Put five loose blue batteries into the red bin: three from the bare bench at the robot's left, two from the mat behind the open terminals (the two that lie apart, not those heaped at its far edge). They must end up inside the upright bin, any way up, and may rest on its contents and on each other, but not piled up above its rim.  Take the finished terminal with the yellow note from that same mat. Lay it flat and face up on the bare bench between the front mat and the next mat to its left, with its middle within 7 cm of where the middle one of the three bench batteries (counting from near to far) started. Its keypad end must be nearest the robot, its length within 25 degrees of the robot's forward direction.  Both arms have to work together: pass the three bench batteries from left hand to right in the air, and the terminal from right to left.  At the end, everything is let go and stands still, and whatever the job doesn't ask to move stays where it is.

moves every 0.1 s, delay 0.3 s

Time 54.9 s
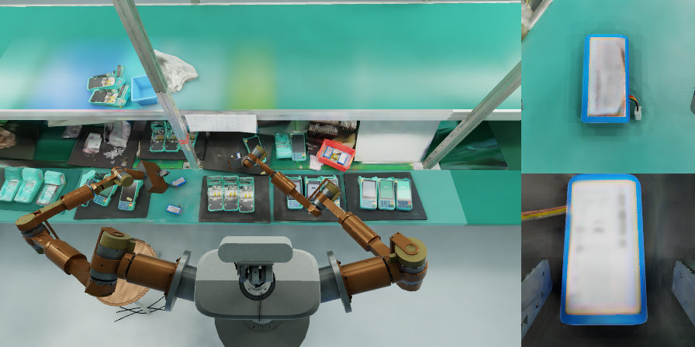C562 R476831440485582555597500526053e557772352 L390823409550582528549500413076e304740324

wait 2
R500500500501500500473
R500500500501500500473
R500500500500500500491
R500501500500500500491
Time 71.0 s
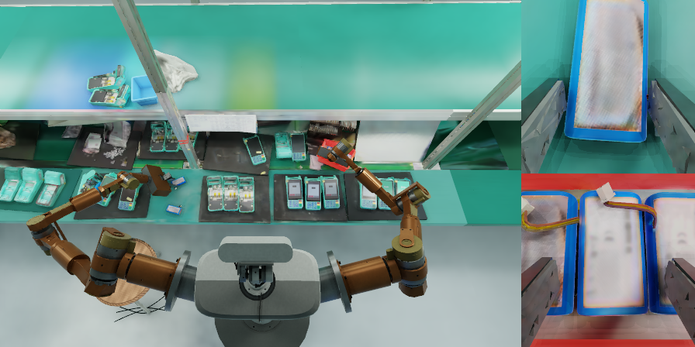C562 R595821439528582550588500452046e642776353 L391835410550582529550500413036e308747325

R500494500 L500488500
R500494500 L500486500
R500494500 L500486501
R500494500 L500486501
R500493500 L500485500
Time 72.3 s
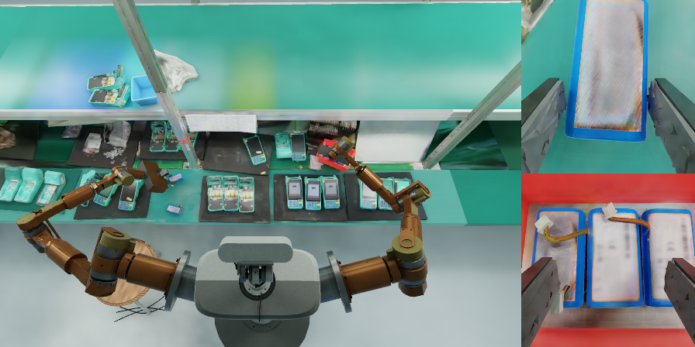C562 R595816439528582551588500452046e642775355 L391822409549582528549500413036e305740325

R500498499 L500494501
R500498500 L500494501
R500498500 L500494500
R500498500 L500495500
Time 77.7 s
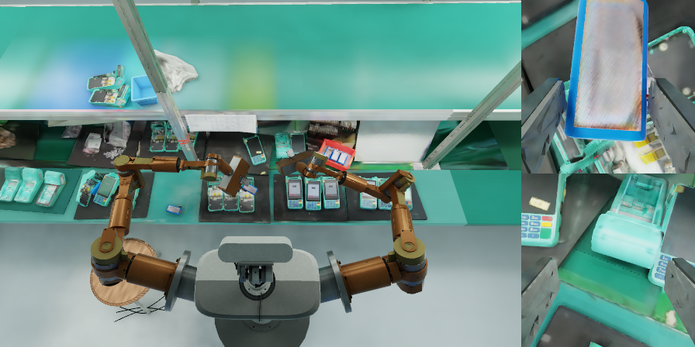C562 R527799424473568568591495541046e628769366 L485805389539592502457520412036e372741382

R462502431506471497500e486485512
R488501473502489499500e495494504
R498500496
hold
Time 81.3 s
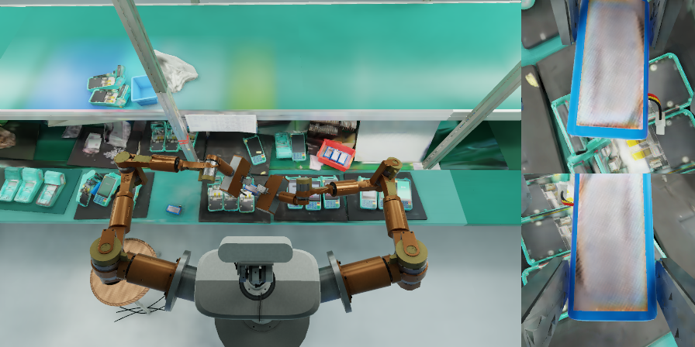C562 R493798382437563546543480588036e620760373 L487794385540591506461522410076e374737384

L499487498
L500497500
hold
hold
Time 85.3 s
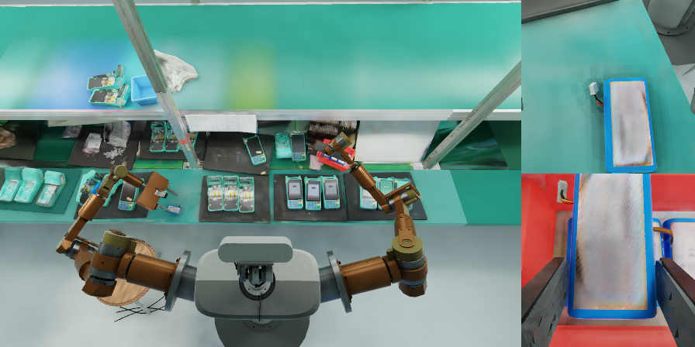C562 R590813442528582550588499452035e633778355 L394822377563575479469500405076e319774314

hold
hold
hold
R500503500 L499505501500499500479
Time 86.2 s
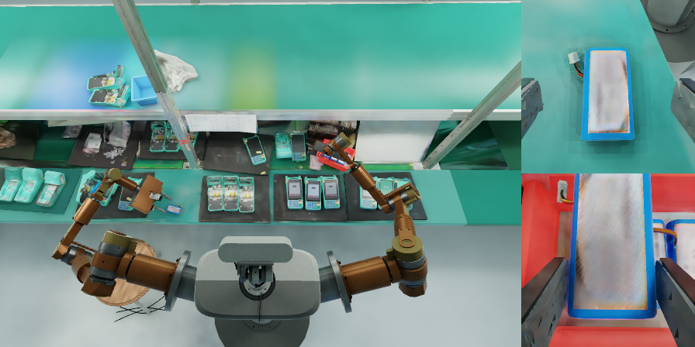C562 R590814442527582550588500453035e633778355 L390825375564574481471500404057e318774310

R500504500 L500507500500499501500
R500504499 L500507500
R500504499 L499506501
R500503500 L500505501
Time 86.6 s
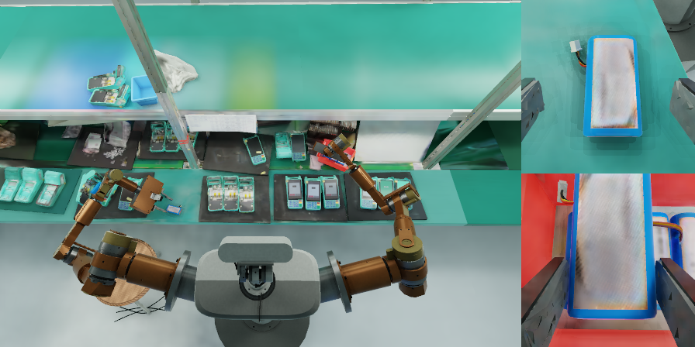C562 R590816442527582550588500453035e633779354 L390828376564574482472500404056e319775309

R500503500 L500505501
R500503500 L500504500500499500500
R499502500 L500504500
R500501500 L499503500
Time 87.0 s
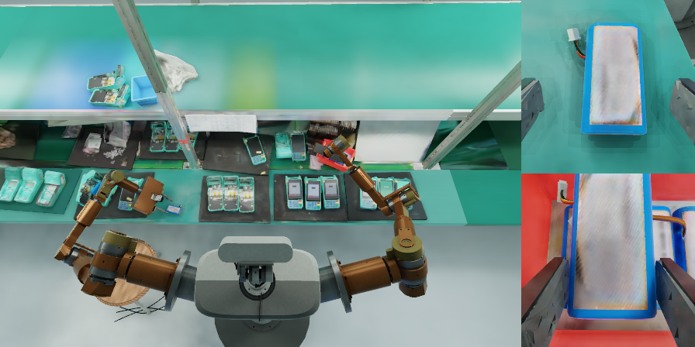C562 R590817442527582550588500453035e633780354 L390830376564575482473500404056e319776309

R500502500 L499503500
R500502500 L500503500
R500502500 L500503500
L500503500
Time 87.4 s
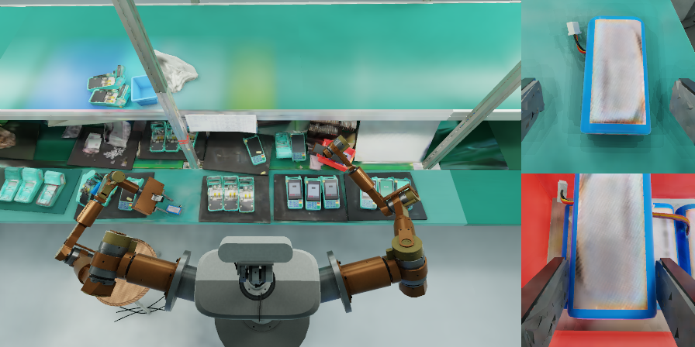C562 R590818442527582550588500453035e633780353 L390831377564575483474500403056e320776308

R500502500 L500502500
L500502500
R500501499 L500503500
R500502500 L500503500
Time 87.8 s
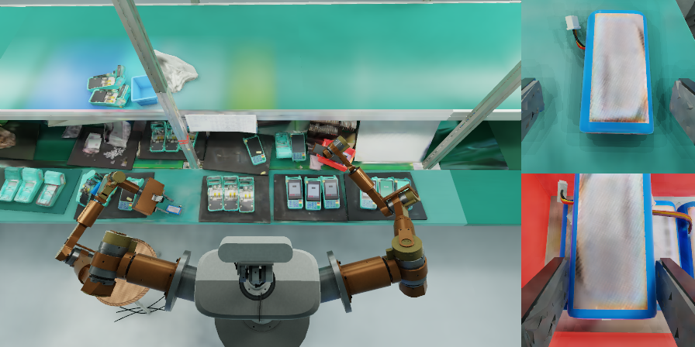C562 R590819442527582550588500453035e633780353 L390832377564575483474500403056e320777308

L500502500
R500501500 L500502500
R500501500 L499503500
R500502500 L500503500
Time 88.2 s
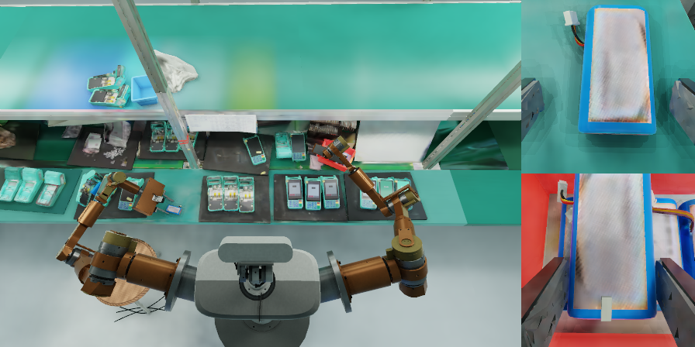C562 R590820442527582550588500453035e633781353 L390833377564575483474500403056e320777308

L500502500
hold
hold
hold
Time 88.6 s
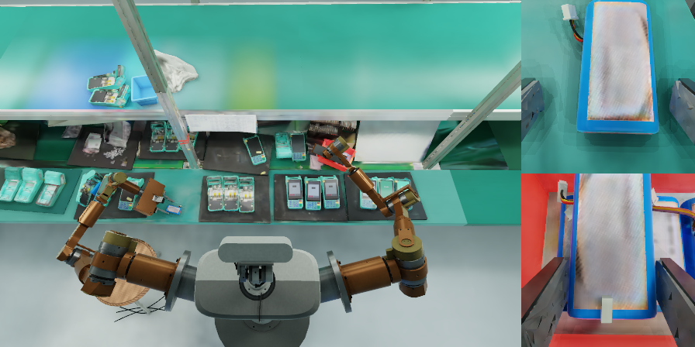C562 R590820442527582550588500453035e633781353 L390834377564575483474500403056e321777308

hold
R500500500500500500514 L500500500500500500471
R500500499500500500511 L500500500500500500471
L500500500500500500490
L500500500500500500492
L500500500500500500492
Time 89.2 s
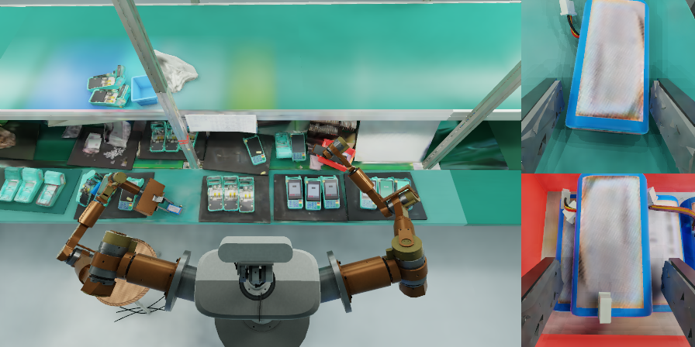C562 R590820442527582550588500453045e633781353 L390834377564575483474500403037e321777308

L500500500500500500492
R500498500 L500494500
R500495500 L500488500
R500494500 L500486500
R500494500 L500486500
R500494500 L500487500
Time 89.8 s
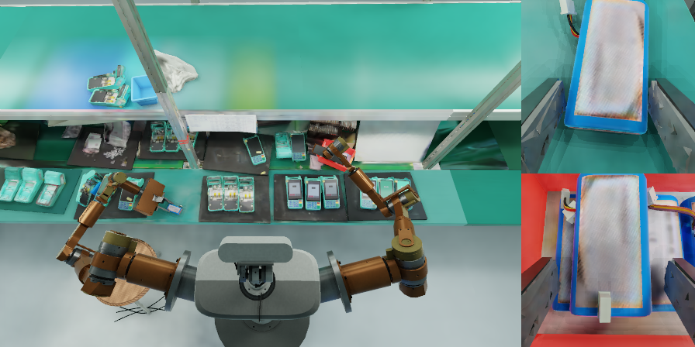C562 R590820442527582550588500453046e633781353 L390834376564575482474500404036e320777308

R500495500 L500486500
R500495501 L500486500
R500494501 L500486500
R500495500 L500487500
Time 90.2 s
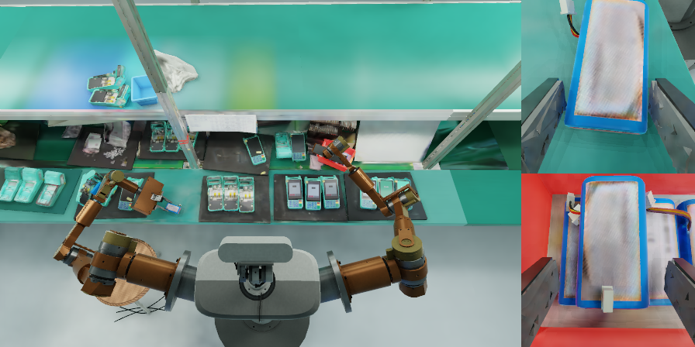C562 R589818441527582550588500453046e633780353 L390828376564575482473499404036e319775309

R500495500 L500489501
R500496500 L500490501
R500496500 L500491500
R500497500 L500492500
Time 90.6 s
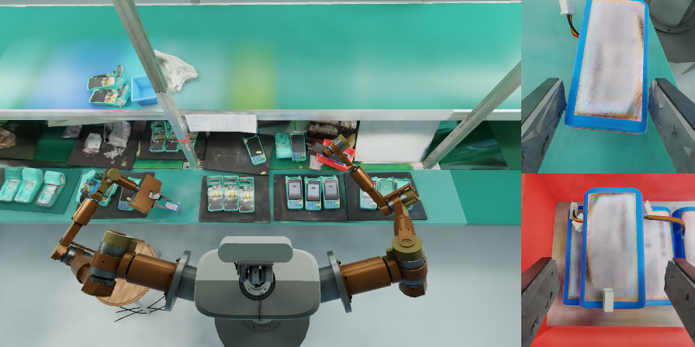C562 R589816441527582550588500452046e633780354 L390823376564575482473499404036e317773309

R500497500 L500492500
R500497500 L500494500
R500498500 L500495500
R500498500 L501495500
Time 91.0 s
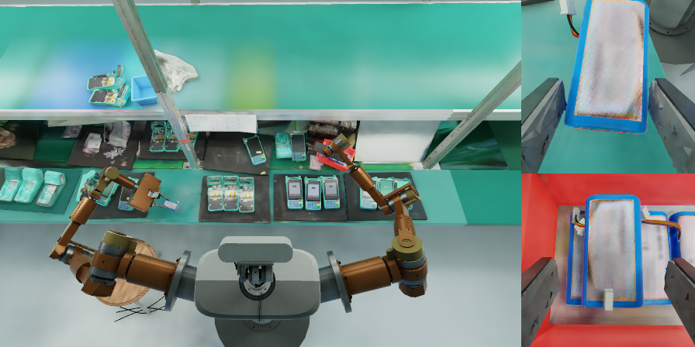C562 R589815441527582550588500452046e633779355 L390819376564575482473499404036e316772310

R500498500 L500495500
R500498500 L500495500
R500498500 L500495500
Re496504498 L500496500
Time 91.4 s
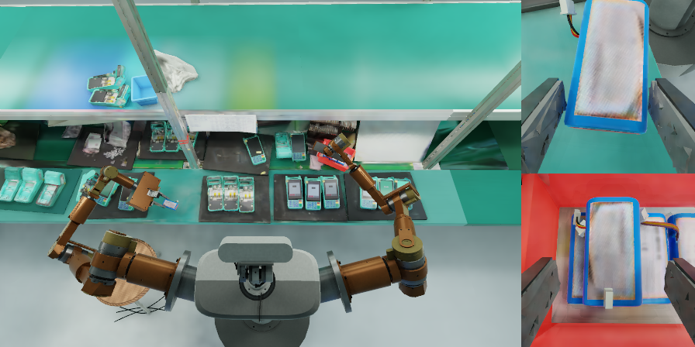C562 R589814441527582550588500452046e633779355 L390817376564575482473499404036e316771310

R500498500e496504497 L500496500
R500498500 L500497500
R500499500 L500497500
L501497500
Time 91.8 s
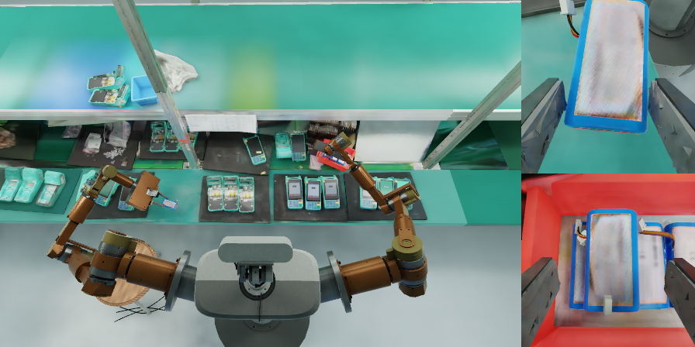C562 R590812442527582551588500452046e633779355 L390815376564575482473499404036e315771310

L501497500
R500499500 L500497500
L500498500
R500499500 L500497500
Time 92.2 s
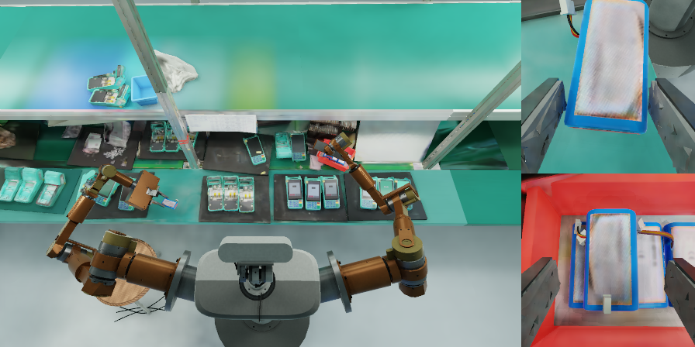C562 R590812442527582551588500452046e632779355 L390814376564575482473499404036e315770311

R500498500 L500497500
L500497500
L500497500
R500499500 L500497500
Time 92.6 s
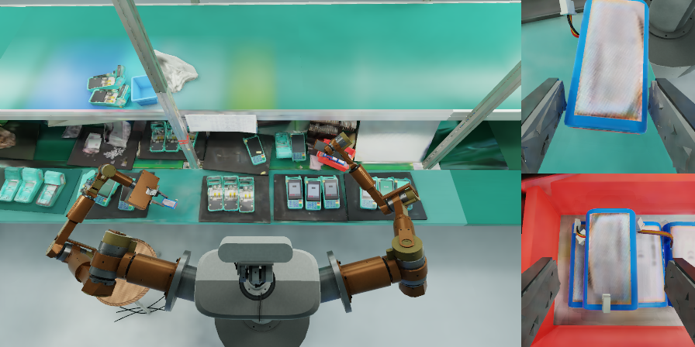C562 R590812442527582551588500452046e632779355 L390813376564575482473499404036e315770311

hold
hold
hold
hold
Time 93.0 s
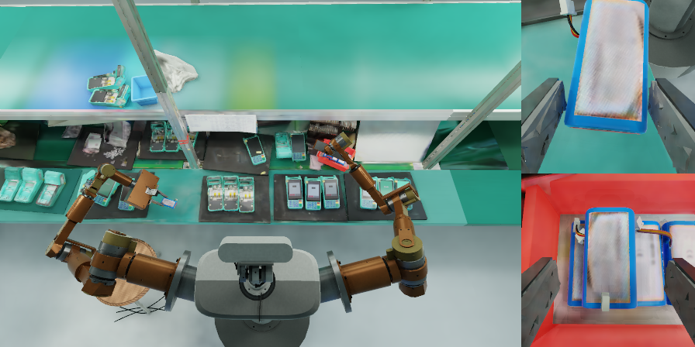C562 R590812442527582550588500452046e632779355 L390812376564575482473499404036e315770311

hold
L506501502e503502504
L524505509e511507516
L546508517500501502490e521512532
L567507522501503504490e532514547
L584503526504504504490e541512558
L598497526506505504490e550507566
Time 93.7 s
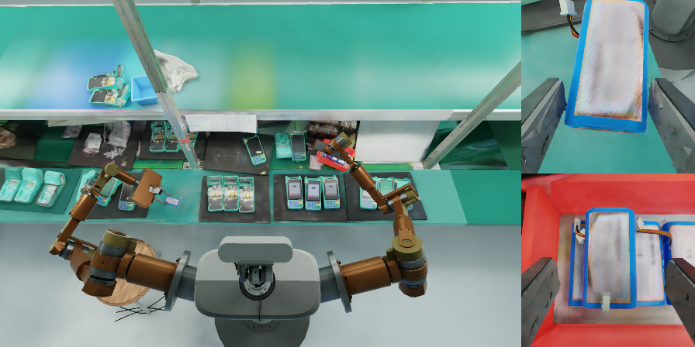C562 R590812442527582550588500452046e632779355 L396813379563575482474499403036e318771316

L604490523508506505490e557500570
L603486516510507505490e561491568
L597482509512507505490e560484562
L588479505513506504490e558478554
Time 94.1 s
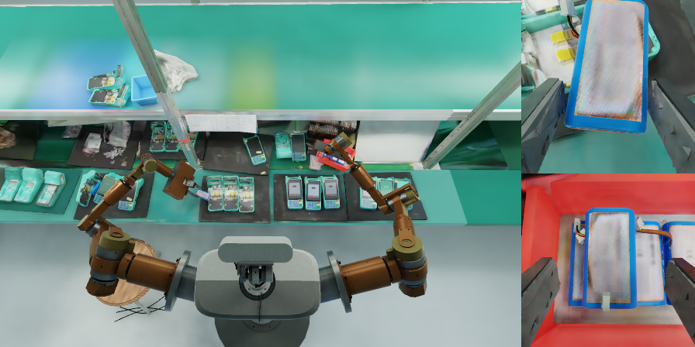C562 R590812442527582550588500452046e632779355 L433814388557580483469502405036e337775339

L573480501512505503490e550477543
L552486497509504502490e539480530
L529491498505503501490e522487517
L512496499e510495507
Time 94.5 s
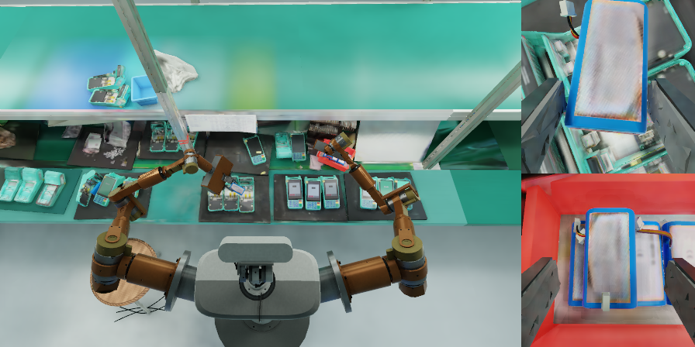C562 R590812442527582550588500452046e632779355 L472807391550586492461515409036e361769363

L502499500
hold
hold
hold
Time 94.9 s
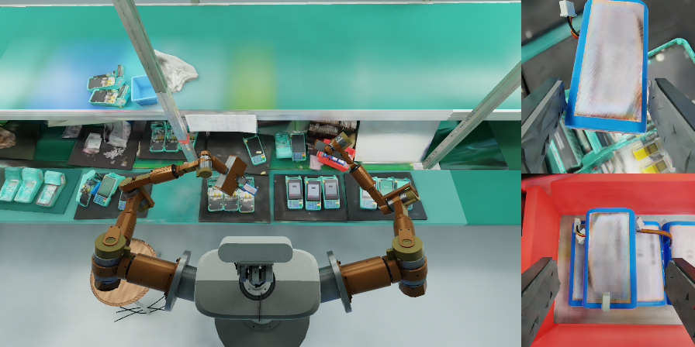C562 R590812442527582550588500452046e632779355 L484805389549587496457520412036e370764370

R484497500501493500500e499499501
R442487499505476499500e494497506
R392477488510456497500e488493512
R356473462513441496500e483490516
R343474428515433495500e481487518
R410486448509461497500e488492511
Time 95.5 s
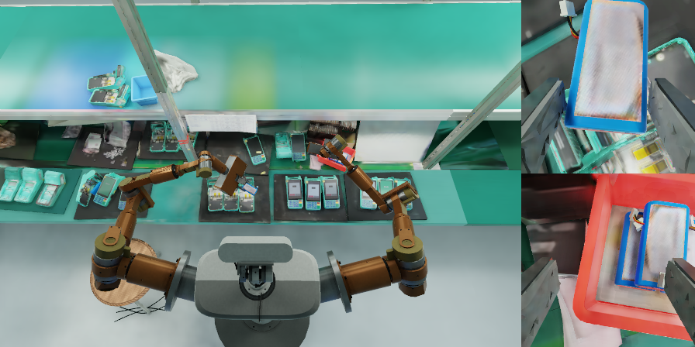C562 R573808441514579560597500477046e630778357 L484805389549587496457520412036e370764370

R425492434508463497500e488492510
R407493397512448495500e486487514
R423498390509452497500e485488513
R462500429505471498500e492492508
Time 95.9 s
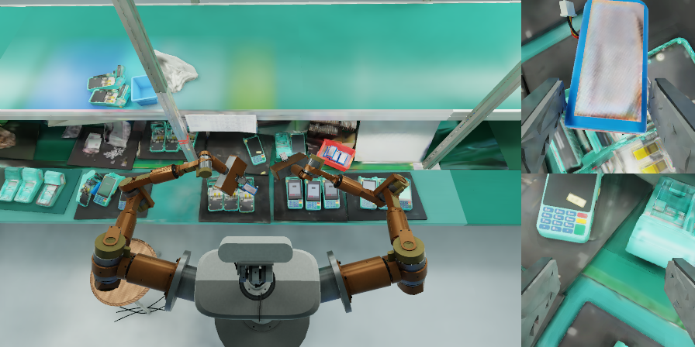C562 R520799419467568566585491552046e624774363 L484805389549587496457520412036e370764370

R488500473502489500500e497497503
R498499496
hold
hold
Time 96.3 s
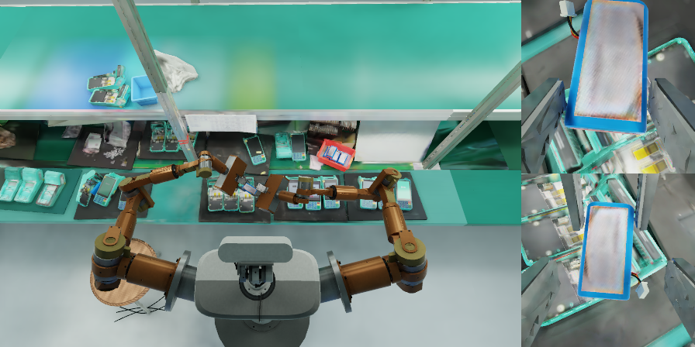C562 R493798383438564545544480588046e620770367 L484805389549587496457520412036e370764370

hold
L504496497501498500490
L507492495501496499490
L508484492501495498490
L508478491501494499490
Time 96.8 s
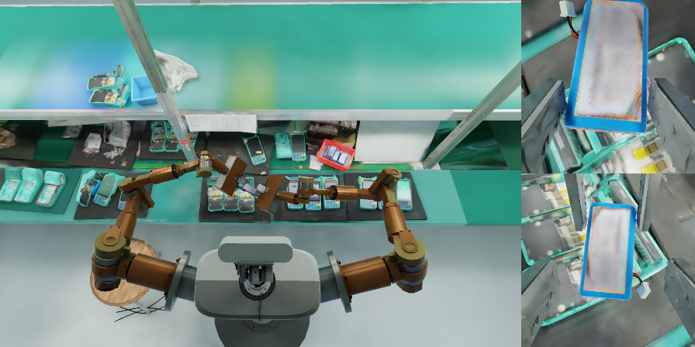C562 R494798383437563545543480588046e620770367 L484805389549587497458520412036e370764370

L504481494501497499490
L500485497
L500492498
L500498499
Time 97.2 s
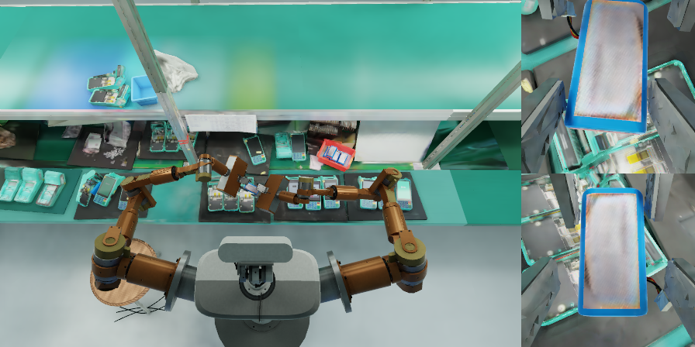C562 R494798383437563545543480588046e620770367 L487798386550586502465522409036e372764371

hold
hold
hold
R500500500500500500481
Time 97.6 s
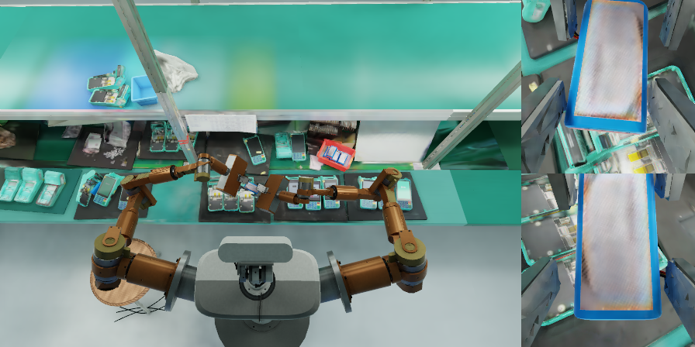C562 R494798383437563545543480588046e620770367 L487795386551586502465523409036e372763372

R500501500500500500481
R500500500500500500492
R500500500500500500492
R500500500500500500492
hold
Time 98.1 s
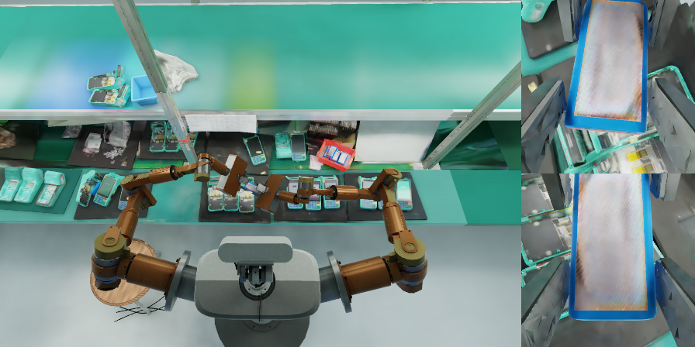C562 R494798383437563546543480588035e620770367 L487795386551586502465523409036e372763372

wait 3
L500500500500500500540
L500500500500500500540
L500500500500500500524
hold
hold
